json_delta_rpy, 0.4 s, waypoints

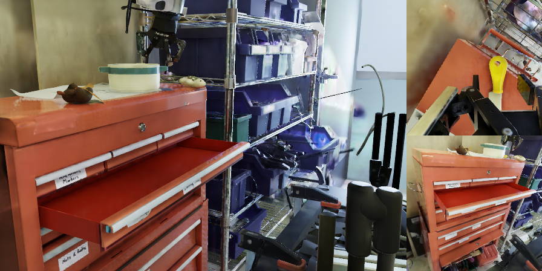R 822 -204 366, 31 -6 -95, -75 -63 -20, 50. Camera 109 651 418, 53 -82 -22, -84 -54 0

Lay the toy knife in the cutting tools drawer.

{"arm": {"position": {"x": 4.8, "y": -2.3, "z": -28.9}, "rotation": {"roll": -0.7, "pitch": -0.2, "yaw": -0.9}}}
